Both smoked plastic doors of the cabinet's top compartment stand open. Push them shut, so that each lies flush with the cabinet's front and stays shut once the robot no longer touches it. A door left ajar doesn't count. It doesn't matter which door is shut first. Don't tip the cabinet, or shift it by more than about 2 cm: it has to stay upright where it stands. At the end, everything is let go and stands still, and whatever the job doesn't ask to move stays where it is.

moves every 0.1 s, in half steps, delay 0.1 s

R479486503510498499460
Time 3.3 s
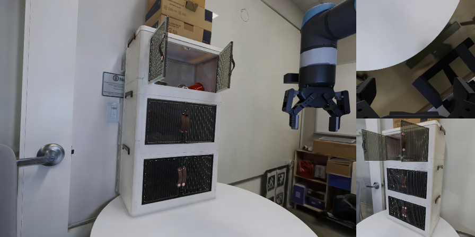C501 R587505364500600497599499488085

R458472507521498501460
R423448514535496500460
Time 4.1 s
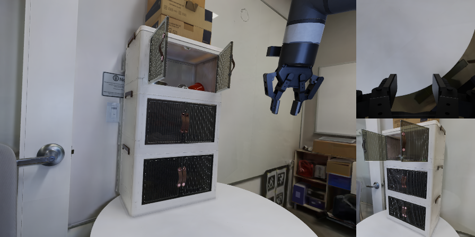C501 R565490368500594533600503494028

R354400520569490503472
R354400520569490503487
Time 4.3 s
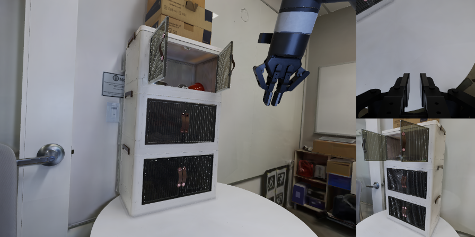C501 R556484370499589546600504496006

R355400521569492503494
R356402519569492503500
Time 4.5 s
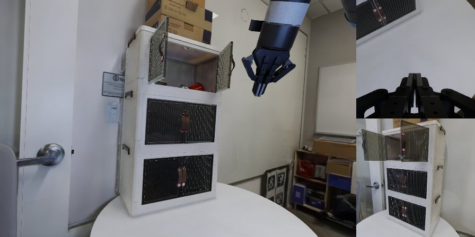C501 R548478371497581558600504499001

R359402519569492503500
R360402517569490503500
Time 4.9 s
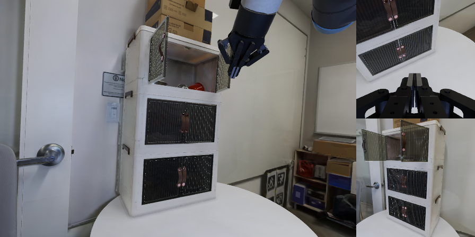C501 R531465374494561579600505504001

R366408516567492502499
R368410515567492502499
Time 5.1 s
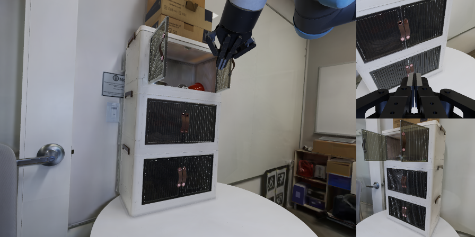C501 R522459376492549587600504507001

R371412514567492502499
R377414513567492502499
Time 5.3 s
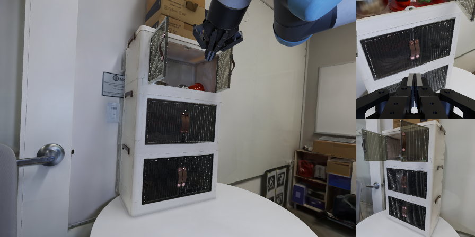C501 R514454377490536593599504510001

R379418512567492502499
R399432508560494502499
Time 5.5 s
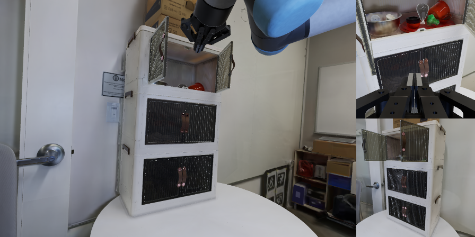C501 R507448378488522597599503512001

R416446507551494501499
R444466503536496499499
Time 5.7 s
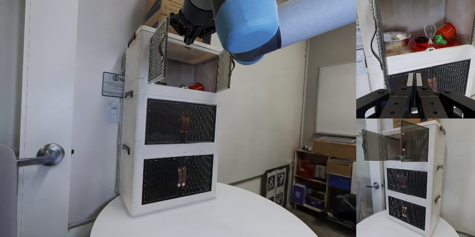C501 R501443379486510599599502514001

R466482502522498499499
R481494500513498498499
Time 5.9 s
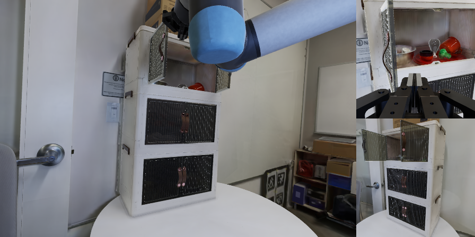C501 R498441379485503599599501515001

R491500499506500499499
R494502499
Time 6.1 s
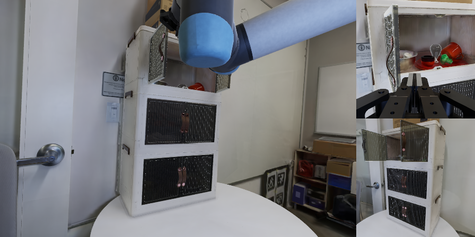C501 R497441379485501599599500515001

R496504500
R497504498
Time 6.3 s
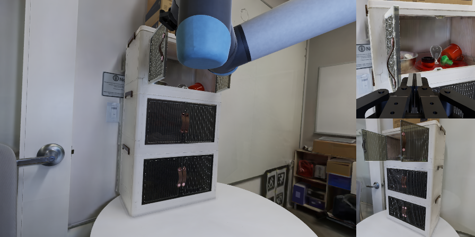C501 R497441379485500599599500515001

R498504499
hold
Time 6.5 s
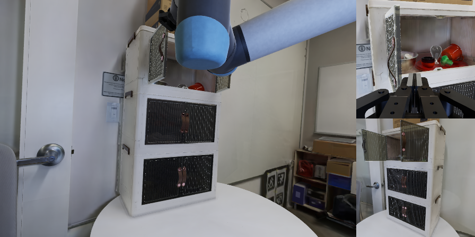C501 R496441379485500599599500515001

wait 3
R482484517500502500499
R463466533500506500499
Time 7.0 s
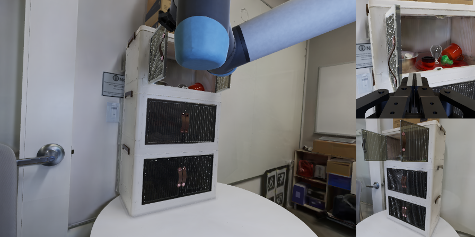C501 R496441379485500599599500515001

R445450551500510500499
R433438562500512500499
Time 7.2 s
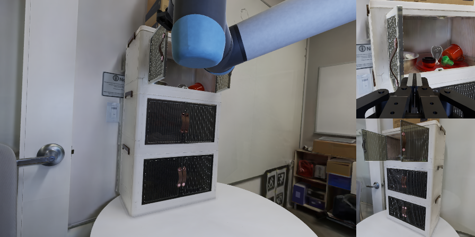C501 R494439381486500599599500514001

R427432568500514500499
R425430571500514500499
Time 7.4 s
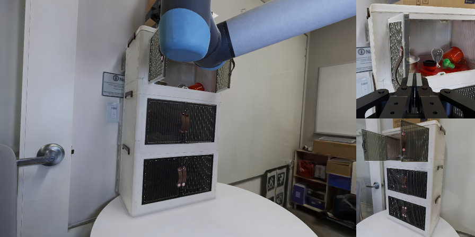C501 R489435384489500599599500511001

R425430571500514500499
R426430574500514500499
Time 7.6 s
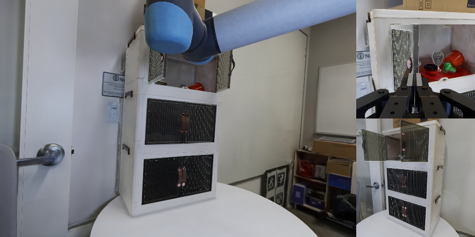C501 R484431388492500600600500508001

R446446565502512501499
R464462555502508501499
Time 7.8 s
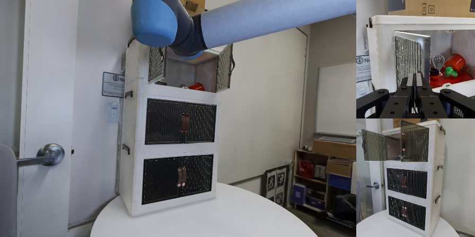C501 R480427392494500600600500506001

R483478551
R496490549
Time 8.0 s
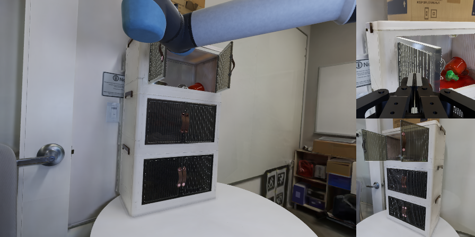C501 R478425395496500600600500504001

R502494550
R508498552
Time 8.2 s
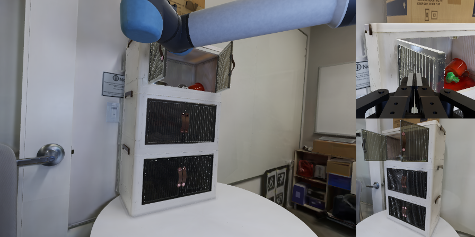C501 R478424398496500600600500504001

R511498551500498500499
R513500551
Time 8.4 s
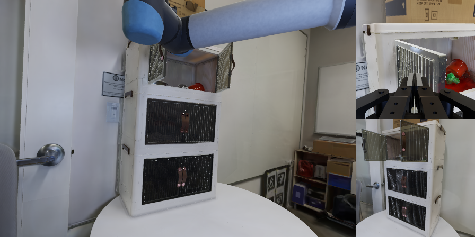C501 R478424401496500600600500504001

R519500549500496500499
R524498548500494500499
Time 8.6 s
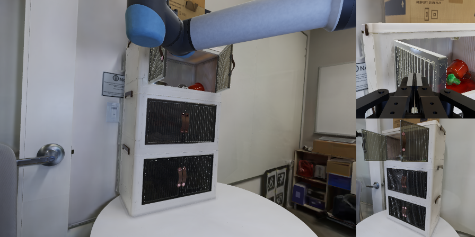C501 R478425404496500600600500504001

R529496544500494500499
R533494542500492500499
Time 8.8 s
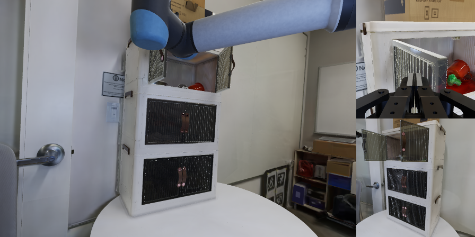C501 R480425407494500600600500506001

R536494541500492500499
R537494539500492500499
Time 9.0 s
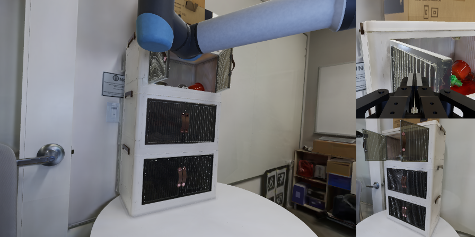C501 R481425409493500600600499507001

R537492539500490500499
R537492539501490503499
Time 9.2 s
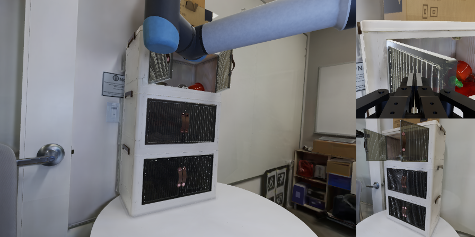C501 R483425411491500600600499509001

R536492541501490503499
R534492540501490503499
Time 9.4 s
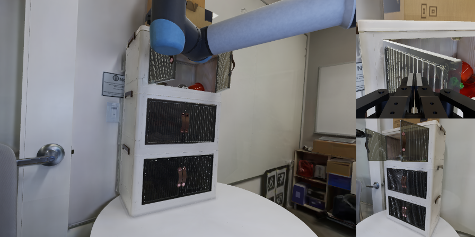C501 R485425414489501599599499511001

R533494542502490501499
R533494542502490501499
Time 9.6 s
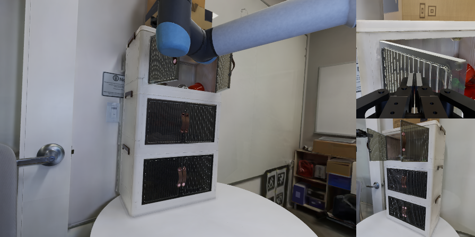C501 R486425416486501599599500514001

R530494542502488501499
R529492544500488500499
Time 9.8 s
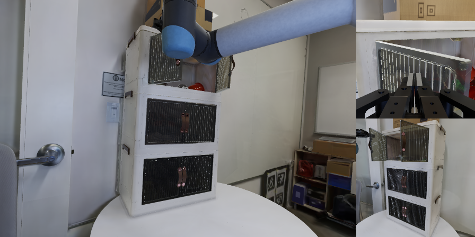C501 R488425419484500599599500516001

R529492544500488500499
R526492545500488500499
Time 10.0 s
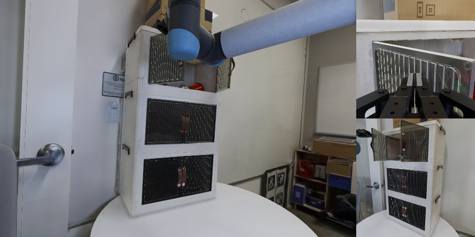C501 R489425421482500598598500518001

R525494546500488500499
R524494545502488501499
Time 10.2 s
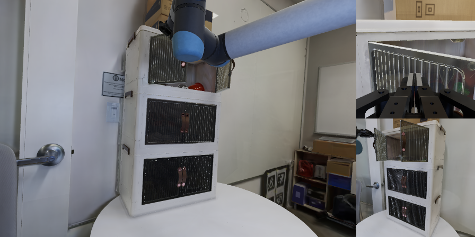C501 R490425424479501598598499521001

R521494546502488501499
R520492548502488501499
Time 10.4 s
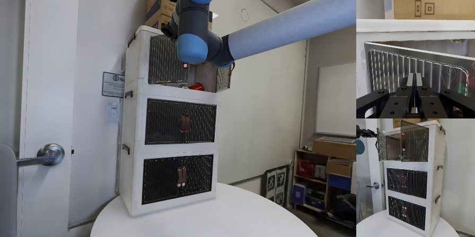C501 R491425427477501597597500523001

R518492547502488501499
R517492548502488501499
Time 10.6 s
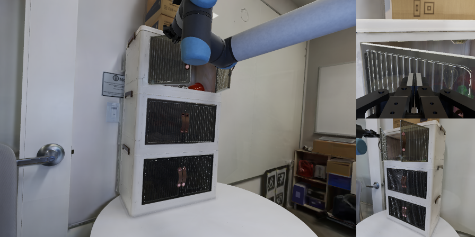C501 R492425430474500597597500526001

R515492547502488501499
R514494546500488500499
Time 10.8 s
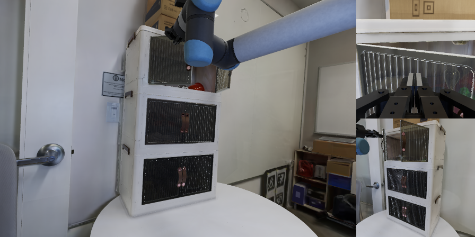C501 R493425432472500596596500528001

R513494548500488500499
R510494549500488500499
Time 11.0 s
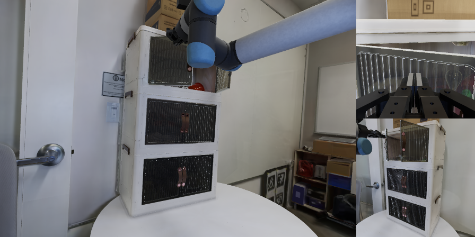C501 R493425435469501595595500531001

R508492547500488500499
R505492548502488501499
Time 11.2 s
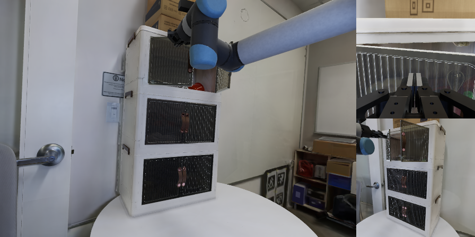C501 R494425438467501594594500533001

R504494547502488501499
R500496545502488501499
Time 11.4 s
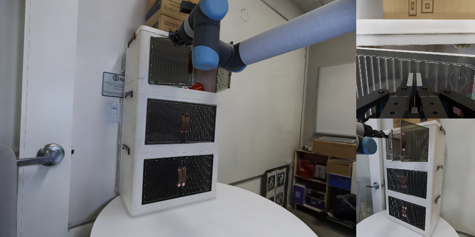C501 R494425441464501593593500536001

R501496540500490500499
R498496537500490500499
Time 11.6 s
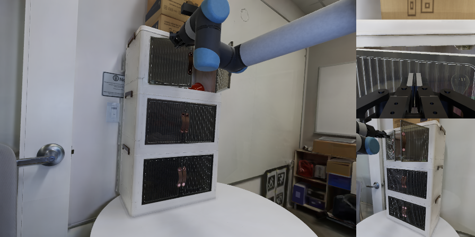C501 R494425443462500592592500538001

R498496534500492500499
R499498532500492500499
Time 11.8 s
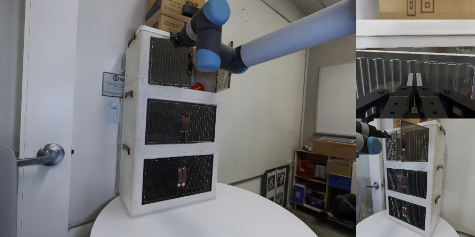C501 R493424445460500592592500540001

R498498529500492500499
R499498528500494500499
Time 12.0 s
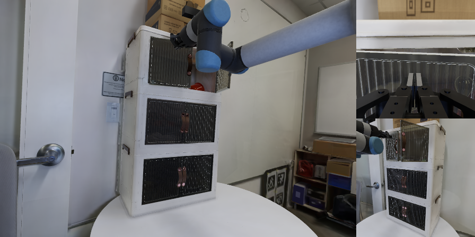C501 R493424447459501591591500541001

R499498525
R499498521502496501499
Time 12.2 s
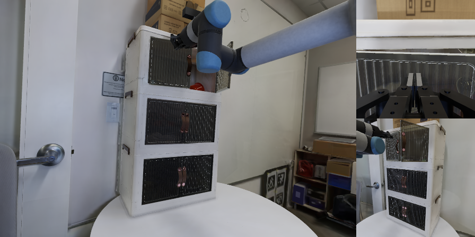C501 R493424448457501590590500543001

R500498519
R499498516502496501499
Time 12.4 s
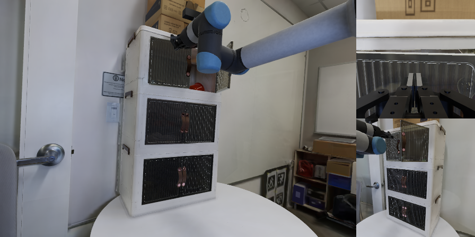C501 R492424449457500590590500543001

R499498516
R499498516
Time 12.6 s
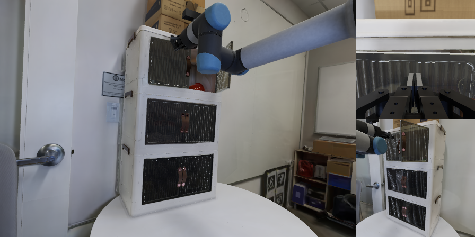C501 R492425450456500590590500544001

R500498514500496500499
R500498514
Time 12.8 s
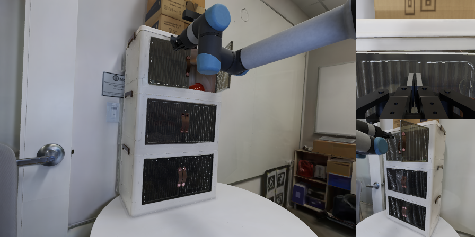C501 R492424450455500590590500545001

R500498514
R502498513
